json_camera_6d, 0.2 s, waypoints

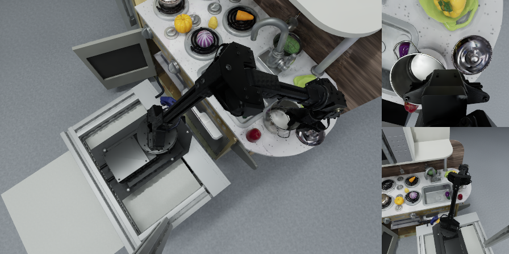R 301 -8 581, 0 27 96, 83 53 -15, 21. Camera 675, 0 -28 -96
{"arm": {"position": [0.301, -0.008, 0.581], "rotation": [0.553, -0.802, 0.226, 0.833, 0.533, -0.146], "gripper": 0.021}}

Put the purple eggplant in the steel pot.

{"arm": {"position": [0.300, -0.017, 0.556], "rotation": [0.553, -0.802, 0.225, 0.833, 0.533, -0.147], "gripper": 0.022}}
